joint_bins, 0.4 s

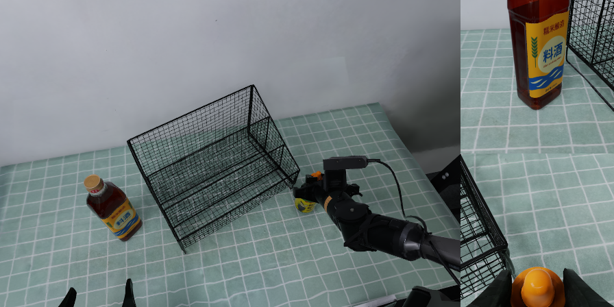R joints 31 77 -32 -80 34 108, 324 -218 149, 76 -12 -64, -16 -99 0, 30. L joints -6 -2 1 -3 23 1, 174 285 161, 94 -5 -33, -7 -100 -3, 100. Camera 15 64 790, 55 -12 -83, -22 -98 0

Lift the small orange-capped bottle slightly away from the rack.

128 102 92 206 151 32 0 128 128 128 128 128 128 255
